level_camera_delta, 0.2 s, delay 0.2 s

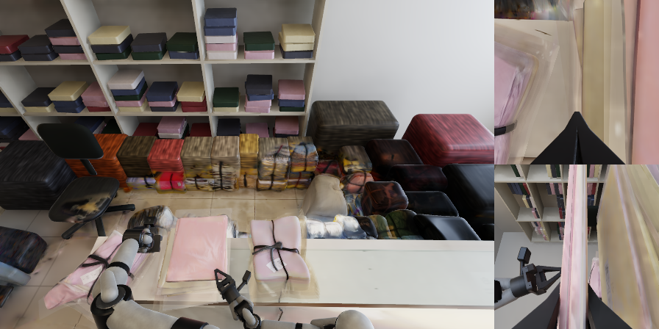R -143 1059 422, -60 -1 80, -1 100 1, 15. L -416 1014 521, 0 93 37, 100 0 0, 0. Camera 1212, -1 71 71, 100 2 0

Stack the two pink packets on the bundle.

R507488501500500500496 L500500500
